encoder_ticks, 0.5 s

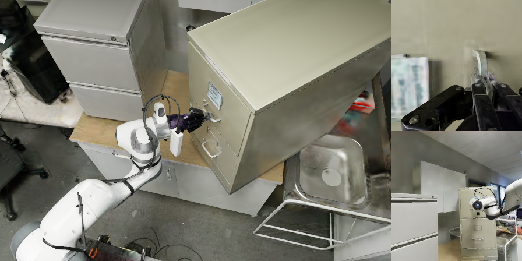R joints -22 -1 4 -105 -97 145 14, 672 -310 534, 59 -80 -14, -9 12 -99, 11. Camera 96 -424 1420, 49 14 -86, 28 -96 0
1795,2038,2091,852,947,3696,2210,11

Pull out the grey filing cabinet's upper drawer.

1796,2033,2090,845,926,3709,2227,38
